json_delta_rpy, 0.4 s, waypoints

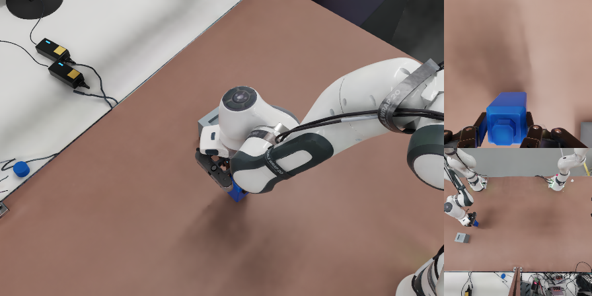R 522 56 84, -1 -1 -100, 99 -16 -1, 47. Camera 175 534 1227, 33 -39 -86, -76 -64 0

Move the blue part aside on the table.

{"arm": {"position": {"x": -74.2, "y": 7.1, "z": 8.0}, "rotation": {"roll": 0.5, "pitch": -0.5, "yaw": -1.0}, "grip": 0.09}}
